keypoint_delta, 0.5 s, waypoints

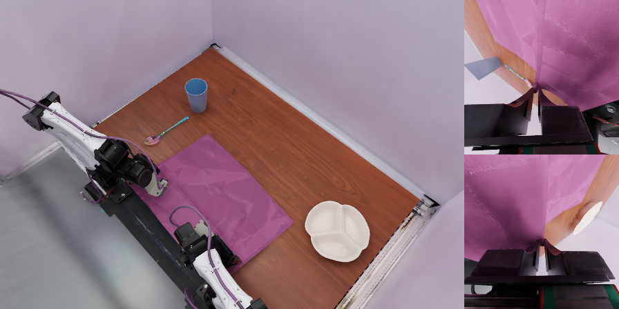R 11 1119 288, 44 83 34, 65 -56 51, 8. L -290 1116 624, 42 80 42, -53 59 -61, 8. Camera 1192, 0 86 51, 100 0 0

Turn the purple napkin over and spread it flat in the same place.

R511529509476512486465527481 L513528505472516472469533462
